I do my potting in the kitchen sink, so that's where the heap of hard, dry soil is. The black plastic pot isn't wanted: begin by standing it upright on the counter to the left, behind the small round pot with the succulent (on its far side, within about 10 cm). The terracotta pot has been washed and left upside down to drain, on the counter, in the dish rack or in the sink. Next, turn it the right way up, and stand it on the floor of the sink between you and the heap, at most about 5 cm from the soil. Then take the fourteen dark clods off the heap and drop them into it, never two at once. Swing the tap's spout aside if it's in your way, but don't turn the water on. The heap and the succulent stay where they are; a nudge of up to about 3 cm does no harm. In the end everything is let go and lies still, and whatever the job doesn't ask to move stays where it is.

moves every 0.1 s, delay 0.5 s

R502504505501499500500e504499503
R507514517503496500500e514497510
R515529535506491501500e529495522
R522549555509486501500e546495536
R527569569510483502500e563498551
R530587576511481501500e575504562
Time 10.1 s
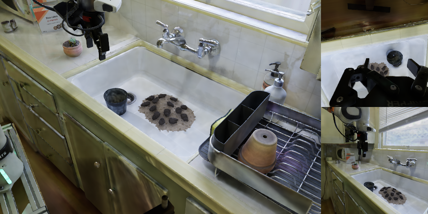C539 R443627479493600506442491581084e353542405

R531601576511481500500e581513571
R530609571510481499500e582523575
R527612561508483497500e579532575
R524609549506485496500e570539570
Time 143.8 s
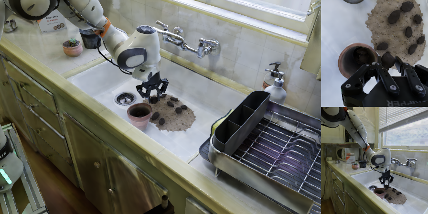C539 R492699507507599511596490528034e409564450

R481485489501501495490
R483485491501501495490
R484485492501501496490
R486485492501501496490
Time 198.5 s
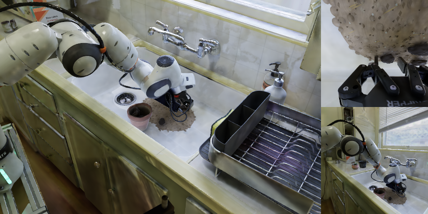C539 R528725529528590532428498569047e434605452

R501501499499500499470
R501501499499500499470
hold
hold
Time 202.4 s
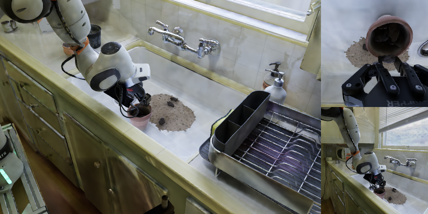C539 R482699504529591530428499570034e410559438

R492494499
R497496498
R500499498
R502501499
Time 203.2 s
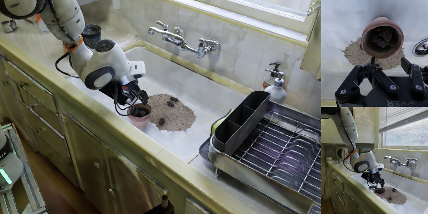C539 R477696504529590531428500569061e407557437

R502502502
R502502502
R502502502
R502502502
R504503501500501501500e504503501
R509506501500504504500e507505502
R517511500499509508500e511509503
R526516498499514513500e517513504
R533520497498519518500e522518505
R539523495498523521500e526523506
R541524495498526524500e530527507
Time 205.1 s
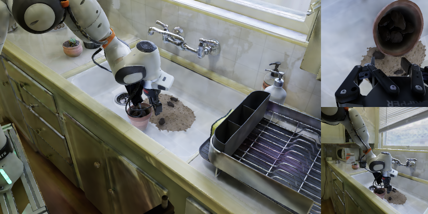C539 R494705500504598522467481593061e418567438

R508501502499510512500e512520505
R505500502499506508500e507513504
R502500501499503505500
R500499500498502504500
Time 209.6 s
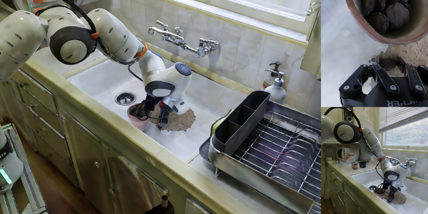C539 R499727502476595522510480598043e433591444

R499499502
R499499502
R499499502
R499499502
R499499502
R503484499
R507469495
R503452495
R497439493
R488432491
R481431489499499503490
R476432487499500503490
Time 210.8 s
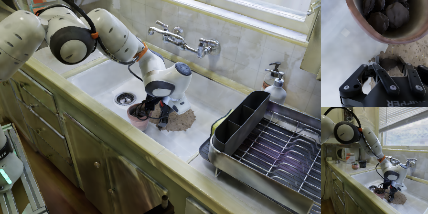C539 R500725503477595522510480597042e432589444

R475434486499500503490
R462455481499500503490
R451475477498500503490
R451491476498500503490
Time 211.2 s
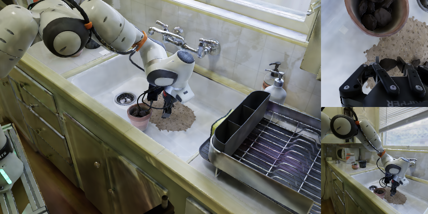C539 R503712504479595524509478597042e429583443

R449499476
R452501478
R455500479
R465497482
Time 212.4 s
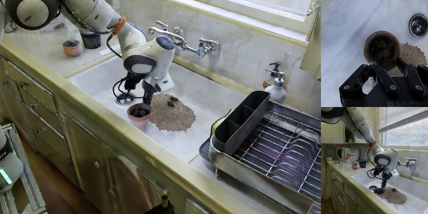C539 R482697498476595522511480597042e415563437

R483494489
R486494490501499499516
R488494491501499499516
R490494491501499499516
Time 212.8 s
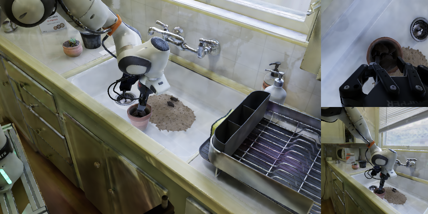C539 R478698496476595522511480597042e413561437

R491494491501498499511
R491494491
R492494492
R493494493
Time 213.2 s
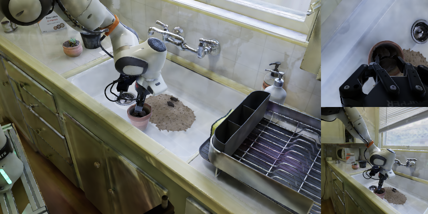C539 R475698496476595522511480597044e412560436

R495495495
R497497497
hold
hold
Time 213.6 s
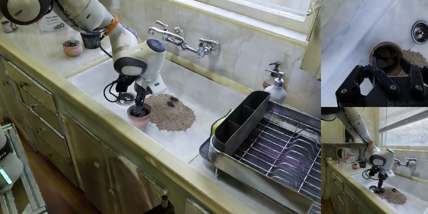C539 R474698495476595523510479597058e411559436

R501502502
R501502502
R502502501
R502502501
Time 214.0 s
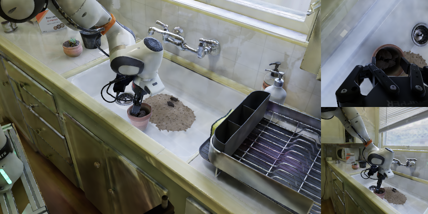C539 R473696493477595523509479597058e409557434

R502502501
R502502501
R502502501
R502502501
R508504505500499499500e505505504
R525509517500493493500e514514511
R549516536500485486500e524527521
R571525557499477478500e534543534
R584533577499471473500e540559546
R587539591499467469500e540572554
R583542597498465468500e535580556
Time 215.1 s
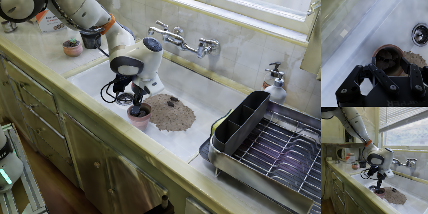C539 R473696493478595523508478597058e410558435

R571540593498466469500e527581554
R557534582498471473500e518573546
R542524560498478480500e510557534
R529514535498486487500e505537522
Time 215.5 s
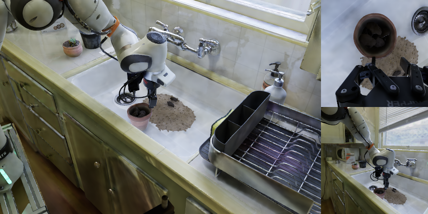C539 R491700509495598522483478596058e416567442

R521505516497492492500
R516499506497496494500
R511497503497497496500
R507498502497498497500
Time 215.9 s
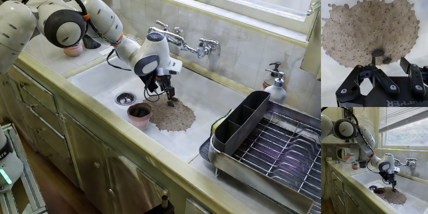C539 R508711535516596524449487585058e424585455

R505499502497498497500
R503501502497498498500
R501501501
hold
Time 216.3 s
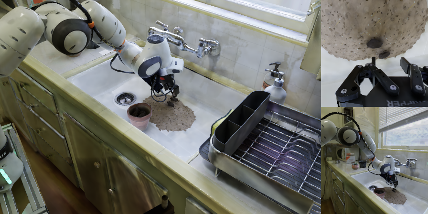C539 R512713541520594526442490581058e425593459

hold
R500500498
hold
hold
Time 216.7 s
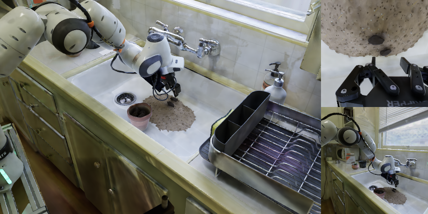C539 R514713541523594525440493580058e425593460

hold
hold
R501511503501501500494
R503519506501500500494
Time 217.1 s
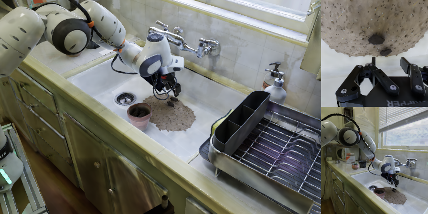C539 R514713541523595524440495580058e425594460

R504523508501500500494
R506524510
R506521511
R507517510
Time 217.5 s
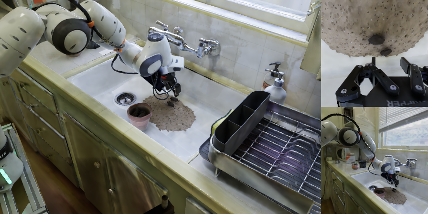C539 R514713541522595523440494580057e425594460

R506514509
R506511507
R505510507
R505509506
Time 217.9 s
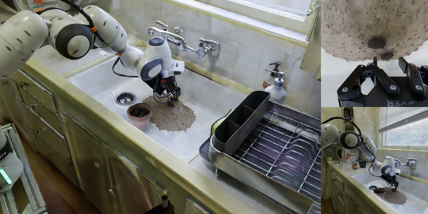C539 R514719542522595523441494580051e426599461

R504507505
R503506504
R502504503
R502502503
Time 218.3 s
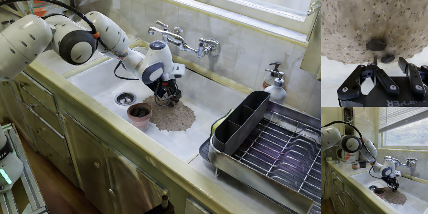C539 R515724543522595523441494580051e427604462

R501501503
R501500502
R500500502500500500460
R500500502500500500460
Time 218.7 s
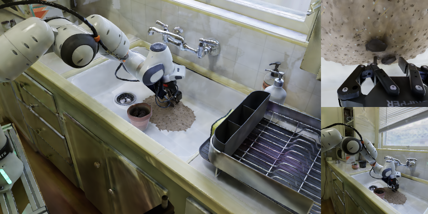C539 R516726544522595524441494580051e427606463

R500500502500500500460
R497501506501500500461
R494502508502499500470
R494503507501499500479
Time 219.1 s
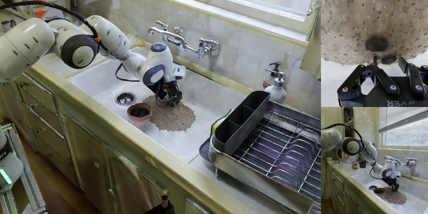C539 R517726544522595524441494580050e427607463

R496503505501500500488
R499501502
hold
hold
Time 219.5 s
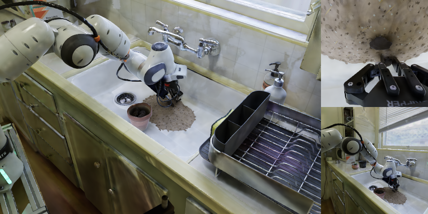C539 R518725543523595523441495580017e427607463

hold
hold
hold
hold
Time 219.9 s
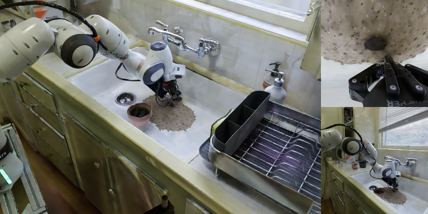C539 R516725545522595523440495580000e427607464

hold
hold
hold
R500500498501500501540
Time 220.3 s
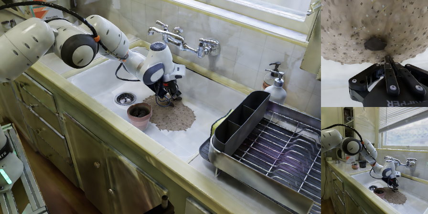C539 R517726545523595523440495580000e427607464

R500500498501500501540
R499500498501500501540
R499500498500500500540
R498498499500499500531
R498498497499499500523
R497486492499499500514
R495474488499499500506
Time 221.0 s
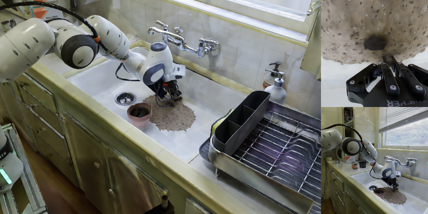C539 R517726545523594524441494580015e427607463

R492460484
R487448485
R485455489
R485467492
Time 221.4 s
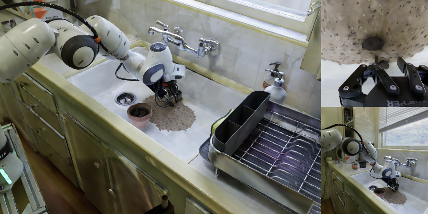C539 R516725546522594525441493580048e427607463

R486481494
R488490496
R490493497
R493492499
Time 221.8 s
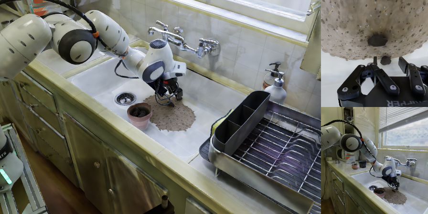C539 R517719543524594525442493581051e427601461

R495490500
R496491501
R497495501
R497499500
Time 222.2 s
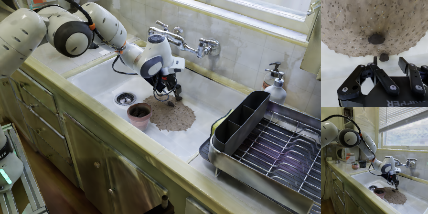C539 R515714542523594525441493581051e425595460

R498502500
R500502500
hold
hold
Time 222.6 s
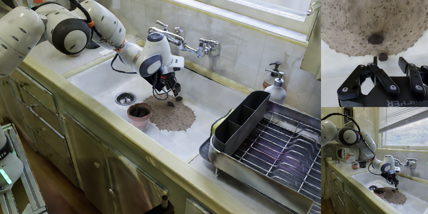C539 R514712541523594525440493580051e425593460

hold
hold
R501501501
R502500501
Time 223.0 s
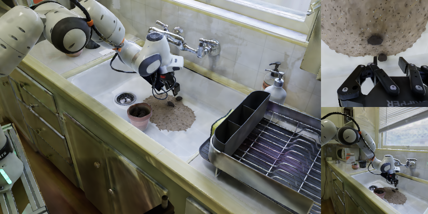C539 R513712541522594524440493580051e425592460

R502500502
R501501498498503501500e498501503
R498502488494510505500e495499506
R494501476490520510500e491496509
R491497466486528512500e487493512
R490491465485530511500e485491512
R492488472488525507500e487491510
R496491483493517503500e491494507
R500496490496510501500
